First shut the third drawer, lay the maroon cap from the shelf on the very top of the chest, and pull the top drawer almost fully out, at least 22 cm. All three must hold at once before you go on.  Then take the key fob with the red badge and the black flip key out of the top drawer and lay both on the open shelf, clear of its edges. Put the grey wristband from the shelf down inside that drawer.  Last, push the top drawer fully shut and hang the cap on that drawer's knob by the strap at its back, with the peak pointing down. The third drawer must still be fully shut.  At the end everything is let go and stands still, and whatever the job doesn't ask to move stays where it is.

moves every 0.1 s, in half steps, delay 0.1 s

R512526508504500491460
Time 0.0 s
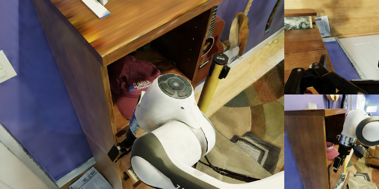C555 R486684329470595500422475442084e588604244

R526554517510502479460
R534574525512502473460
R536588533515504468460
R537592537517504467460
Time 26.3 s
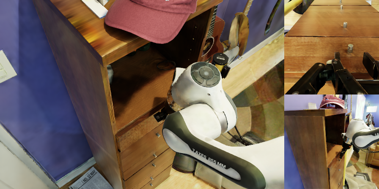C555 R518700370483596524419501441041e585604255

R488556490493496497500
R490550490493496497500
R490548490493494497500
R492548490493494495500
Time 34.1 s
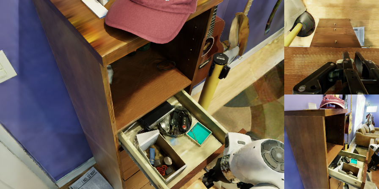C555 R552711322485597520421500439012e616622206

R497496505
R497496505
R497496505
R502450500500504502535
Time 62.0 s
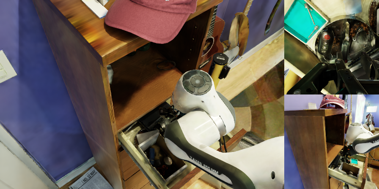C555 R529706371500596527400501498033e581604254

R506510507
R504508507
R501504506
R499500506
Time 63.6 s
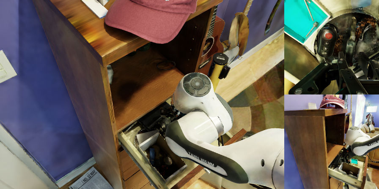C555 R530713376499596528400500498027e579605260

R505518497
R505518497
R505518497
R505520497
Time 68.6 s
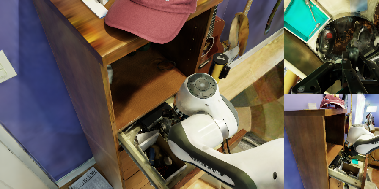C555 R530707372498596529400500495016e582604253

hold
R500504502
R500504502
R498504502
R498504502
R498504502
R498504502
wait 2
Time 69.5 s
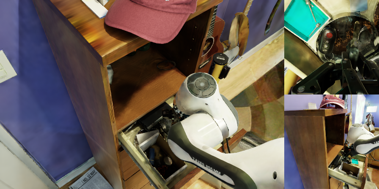C555 R530707371499596528400500495016e582604254

hold
hold
hold
hold
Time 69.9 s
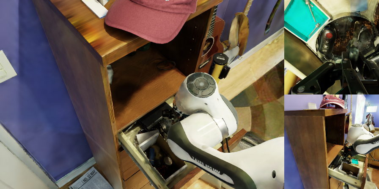C555 R530707372499596528400500495016e582604253

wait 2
R499468496509488496490
R496436493517478492490
R495406487526468488490
R498388482531462485490
R496386480535460484490
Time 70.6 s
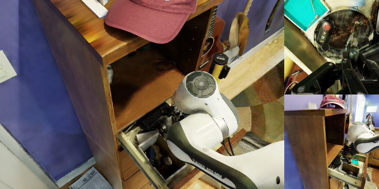C555 R527698372498594535402504483016e583604249

R494396481535460484490
R476420493533460484490
R457438508533460484490
R461466511526470488490
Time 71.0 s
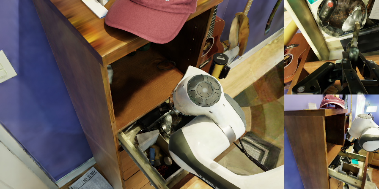C555 R522683372495587550408516464016e585604242

R452484523522474489490
R440492536522476489490
R428496547522476489490
R417500558521476491490
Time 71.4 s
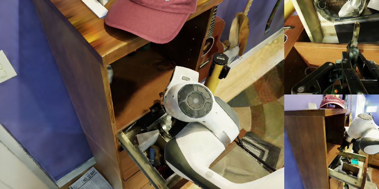C555 R515681374493582556414524455016e584604243

R414500562521476491490
R414500566521478493490
R438498553516486497490
R445500547514488497490
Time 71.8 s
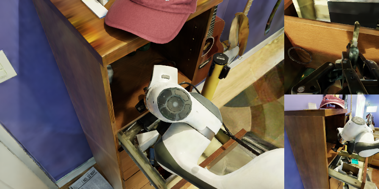C555 R502681381490578561421532447016e579604252

R452500541512490497490
R453500539512490497490
R454500535510492498490
R460500532510494498490
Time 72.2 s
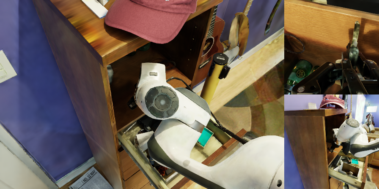C555 R496682385489577563425535444016e577605258

R473498525508496500490
R480504521506498499490
R487506517502500500490
R489510515502502498490
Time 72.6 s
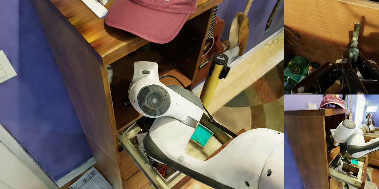C555 R493683387489576563426536443016e575606261

R489512515499502496490
R490514512499504496490
R492510512
R494504510
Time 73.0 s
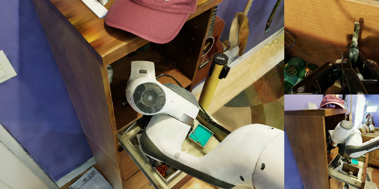C555 R492685388490578562426536443016e574606264

R498500509
R499496506
R501496504
R501496504503502497525
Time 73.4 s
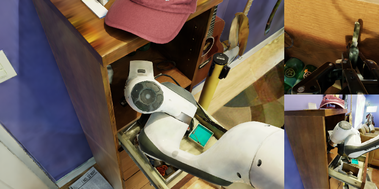C555 R491686389490578562426536443016e574606265

R503496503503502497525
R503498503502502498525
R502500502500502500523
R502502502500500500514
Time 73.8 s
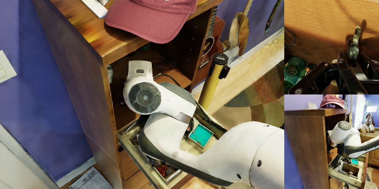C555 R491685389492577563426537444038e574607265

R500502500500500500506
hold
hold
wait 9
R516480482505498505490
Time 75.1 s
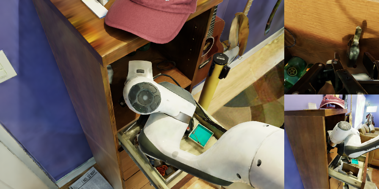C555 R491685389492577563426537444040e574606264

R533460464510496510490
R560462450507504511492
R589474439500514508500
R606486433494522508500
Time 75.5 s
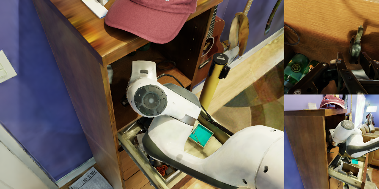C555 R495681387490575565424537446031e576605260

R610498432489526507500
R614506433485530505500
R613508436484532503500
R585506448489522505500
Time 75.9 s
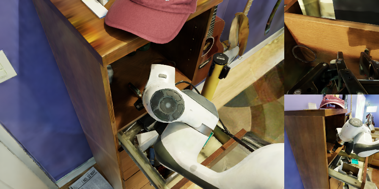C555 R511681380498579562416533456031e580604249

R581514451485526505500
R587524450481534506500
R574524457483530506500
R569530462481534506500
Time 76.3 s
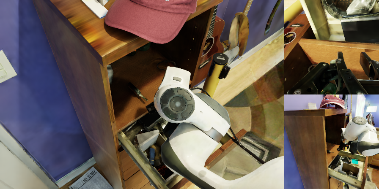C555 R520683376505582556411530465031e582604245

R566538465479538507500
R561548470475544506500
R554554476473546506500
R545558482471548508500
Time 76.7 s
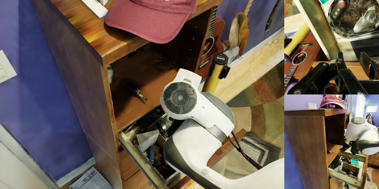C555 R530689373515587546405526481031e582604245

R537562490471548508500
R532564495471548508500
R530566497471550508500
R520568500473542508500
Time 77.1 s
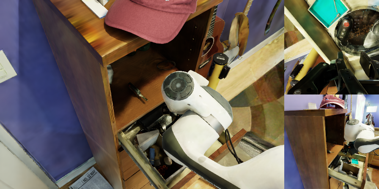C555 R537698371522592531403523501031e580604251

R513564503479532507500
R507558503483524506500
R504546499485518505500
R500538498489512507500
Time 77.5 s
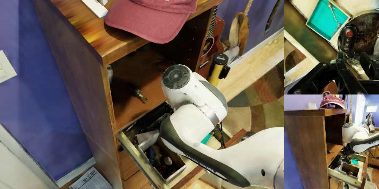C555 R539707372525594521403523513031e578605259

R497530497491508506500
R497526497493506506500
R495524497495504505500
R496522499497502505500
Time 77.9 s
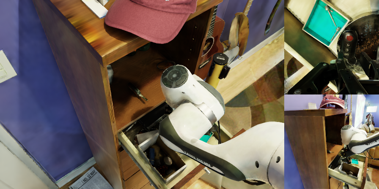C555 R540710372526595519404523515031e578605262

R496524501497502505500
R497522503497502507500
R497518503499502506500
R497514503
